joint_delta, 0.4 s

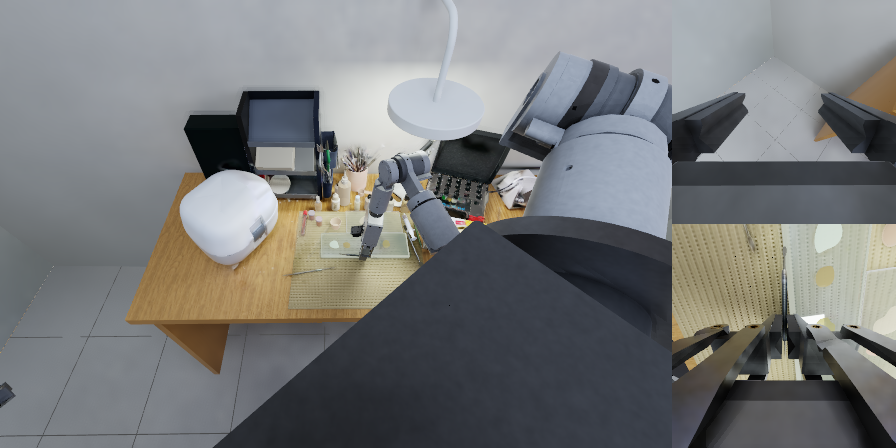R joints 99 -93 -54 -96 5 101 -59, 448 -449 41, 8 6 -100, 67 -74 1, 5. L joints 77 97 -98 -80 11 44 -17, 695 469 83, 73 -1 -68, 1 -100 2, 74. Torso joints 59. Base. Head -40 52. Camera 94 -39 873, 47 -40 -79, -65 -76 0

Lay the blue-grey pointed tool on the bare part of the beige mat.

R505491453528499477467495 B500500501 E500500
